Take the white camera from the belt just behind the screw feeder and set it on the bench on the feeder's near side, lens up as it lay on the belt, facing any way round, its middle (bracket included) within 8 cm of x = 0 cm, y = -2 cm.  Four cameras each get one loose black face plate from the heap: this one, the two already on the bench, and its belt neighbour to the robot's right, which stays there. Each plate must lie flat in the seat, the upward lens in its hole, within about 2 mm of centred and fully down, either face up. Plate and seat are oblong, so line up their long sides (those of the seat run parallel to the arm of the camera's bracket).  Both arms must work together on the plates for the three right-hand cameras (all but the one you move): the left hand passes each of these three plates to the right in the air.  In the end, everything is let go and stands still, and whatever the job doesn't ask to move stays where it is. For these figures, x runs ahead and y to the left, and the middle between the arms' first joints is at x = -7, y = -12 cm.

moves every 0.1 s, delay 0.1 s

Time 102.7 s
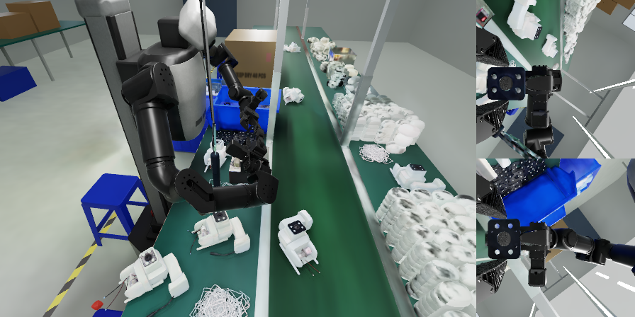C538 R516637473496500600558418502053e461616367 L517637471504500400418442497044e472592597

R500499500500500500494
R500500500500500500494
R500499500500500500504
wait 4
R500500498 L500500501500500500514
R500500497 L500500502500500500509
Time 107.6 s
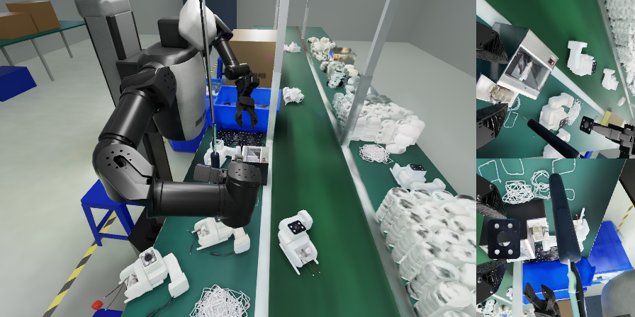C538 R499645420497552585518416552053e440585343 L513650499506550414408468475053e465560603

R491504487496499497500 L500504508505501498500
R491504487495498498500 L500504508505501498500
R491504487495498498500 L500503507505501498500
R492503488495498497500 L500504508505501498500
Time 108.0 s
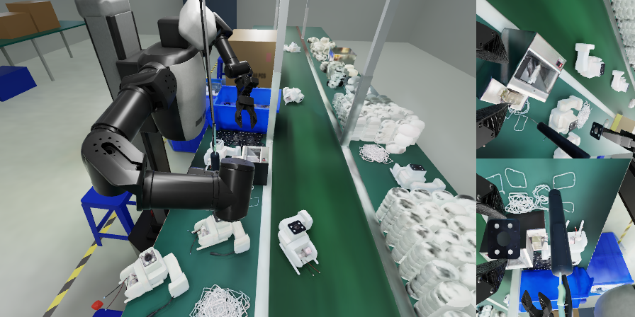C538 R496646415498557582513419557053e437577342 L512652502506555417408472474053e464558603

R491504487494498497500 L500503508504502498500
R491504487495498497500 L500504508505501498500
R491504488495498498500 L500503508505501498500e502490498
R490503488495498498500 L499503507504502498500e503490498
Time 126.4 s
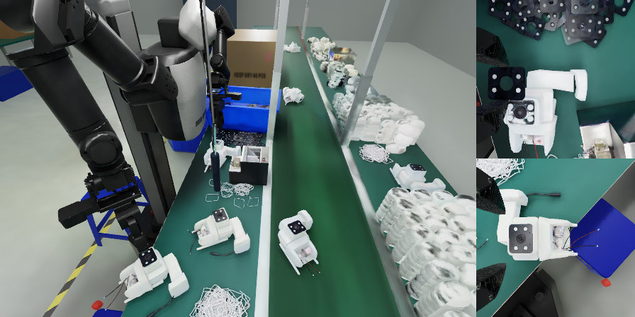C538 R429660350502600495442505581064e416509369 L475670524502598480469482407044e471549600

L496501499e496506502
L498500499e496504502
hold
hold
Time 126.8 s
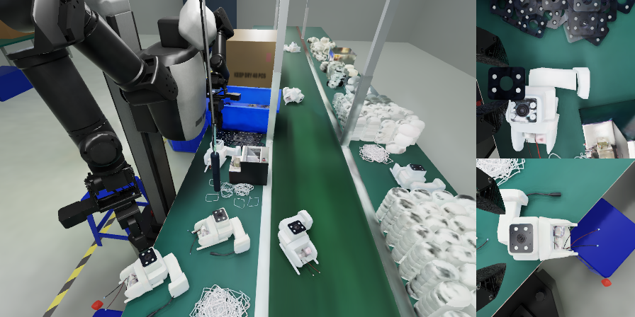C538 R429660350502600495442505582064e416509369 L474670523502598480469482407044e470551601

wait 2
L499502495
L498503489
L498504486500500499500
L499503487
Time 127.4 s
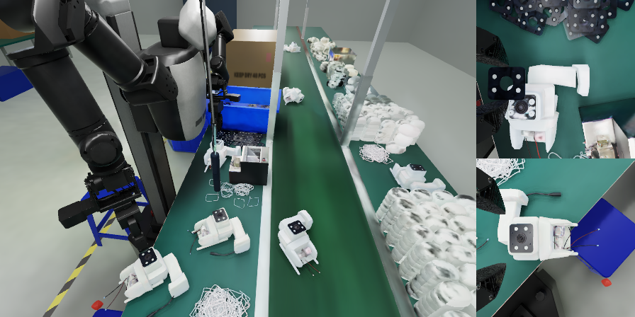C538 R429660350502600495442505582064e416509369 L474671521502598481469483406044e470556602

L498503487
L499502492
L499502493
L500502493
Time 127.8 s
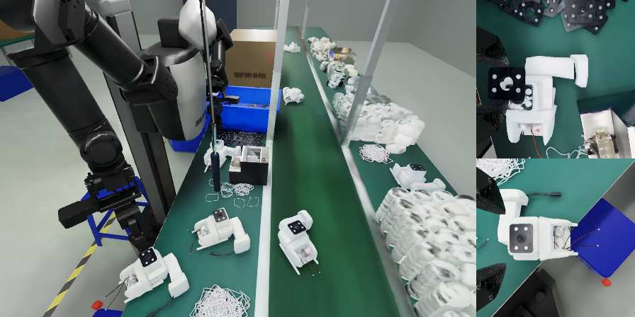C538 R429660350502600495442505582064e416509369 L473672517503598481469483406044e469565603

L499502492
L500502493
L500502494501500499500
L500502494
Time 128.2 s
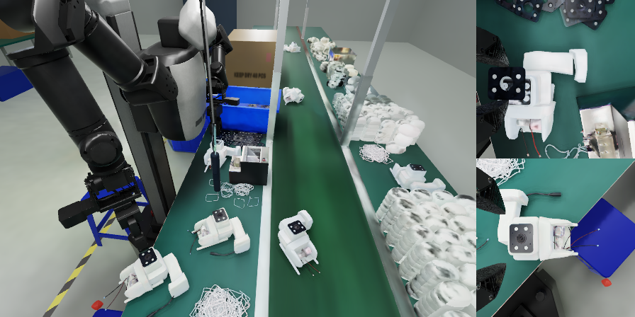C538 R429660350502600495442505582064e416509369 L473673514503598482469483406044e468571603

L498501493
L499502495
L499502495
L500502496
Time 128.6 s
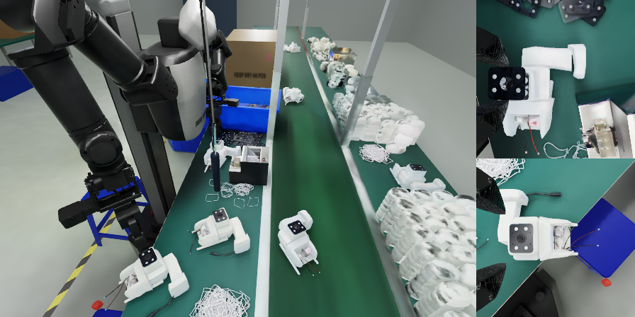C538 R429660350502600495442505582064e416509369 L473673512503598482469484406044e467577602

L500502496
L500503497
L500504498
L500505499
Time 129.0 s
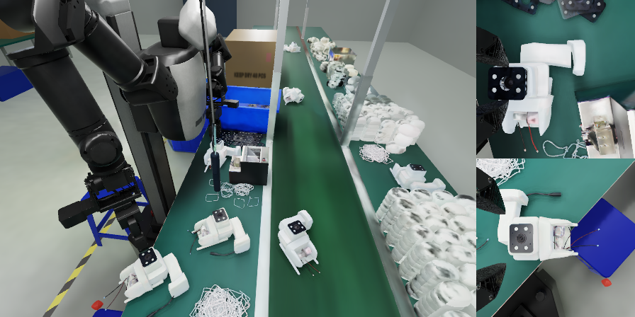C538 R429660350502600495442505582064e416509369 L473674510503598482469484406044e466581602

L500506500
L500505500
L499503500
hold
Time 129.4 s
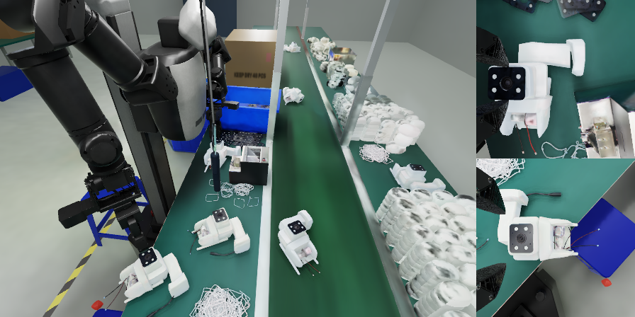C538 R429660350502600495442505582064e416509369 L473676510504598482469484406044e466583602

hold
hold
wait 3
L500500501500500500514
L500500500500500500511
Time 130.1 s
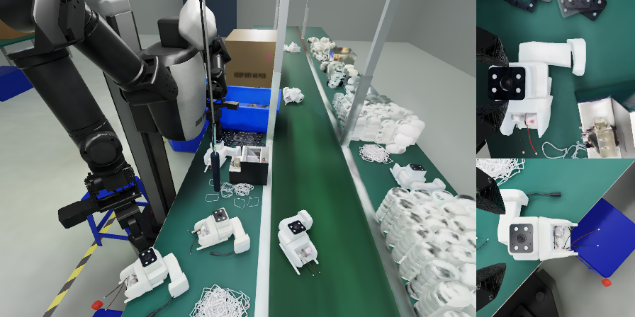C538 R429660350502600495442505582064e416509369 L473676510503598482469484406045e465583601

L500500500500500500508
hold
hold
hold
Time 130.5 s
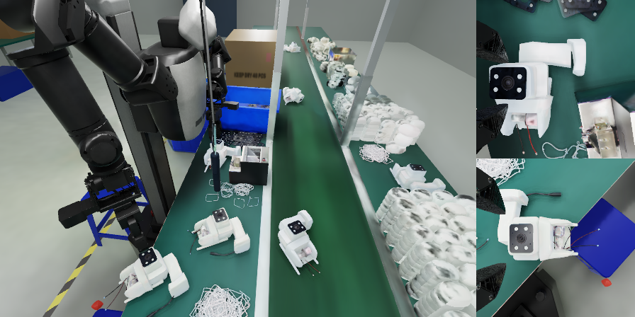C538 R429660350502600495442505582064e416509369 L473676510503598482469484406054e466582602

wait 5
L504491503
L507483506
L519478510
L526477513
L534476516
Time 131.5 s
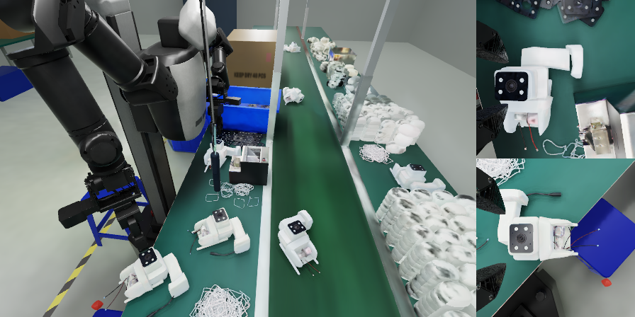C538 R429660350502600495442505582064e416509369 L475669513501598481470482406054e468573603

L536476516
L526486511501500497500
L513495505501500497500
hold
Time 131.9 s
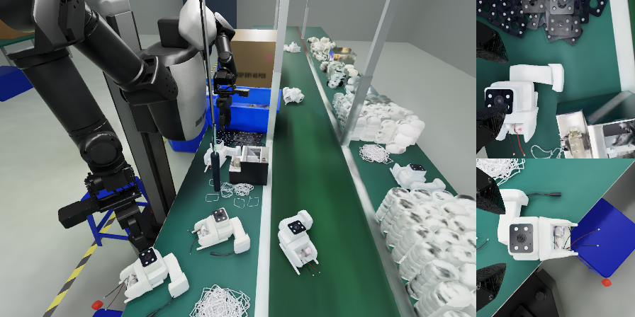C538 R429660350502600495442505582064e416509369 L485663517503598482469484406054e470559602

hold
hold
hold
hold
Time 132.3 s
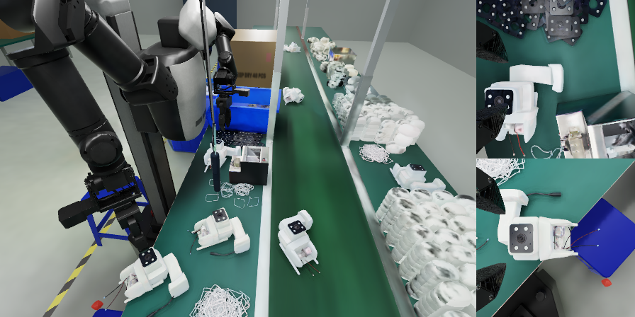C538 R429660350502600495442505582064e416509369 L486662517503598482469484406054e470559602

hold
hold
hold
hold
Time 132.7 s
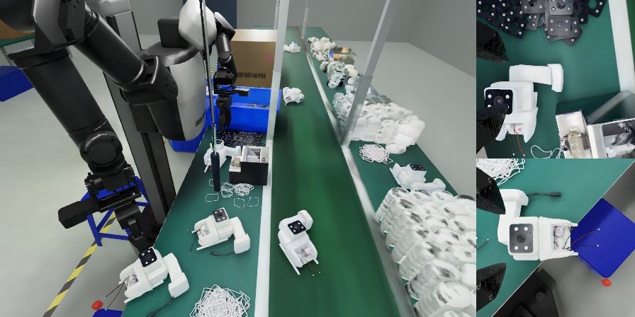C538 R429660350502600495442505582064e416509369 L486662517503598482469484406054e470559602

hold
hold
hold
hold
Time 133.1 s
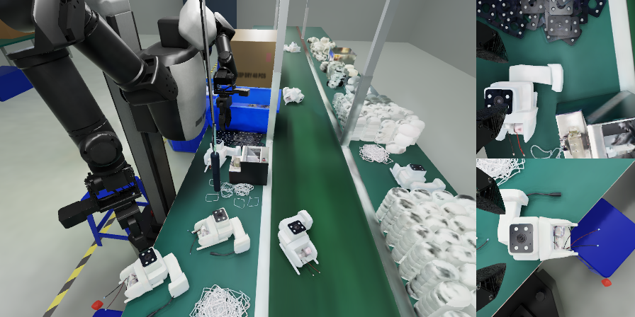C538 R429660350502600495442505582064e416509369 L486662517503598482469484406054e470559602

done
